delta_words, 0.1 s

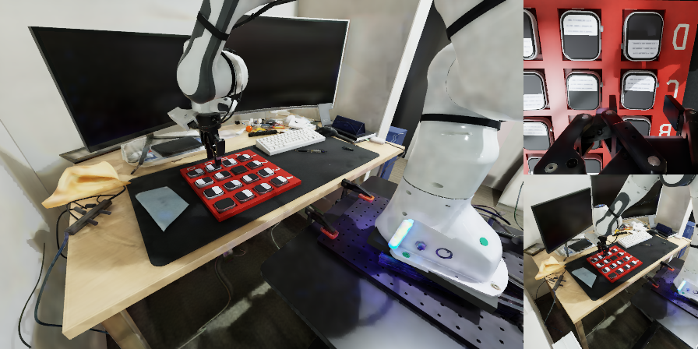R -162 320 628, 0 100 3, -60 -2 80, 56. Camera 368, 0 52 86, 100 -1 0

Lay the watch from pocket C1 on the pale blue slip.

R left 7 down 18 near 2 tipnear 2 open 1
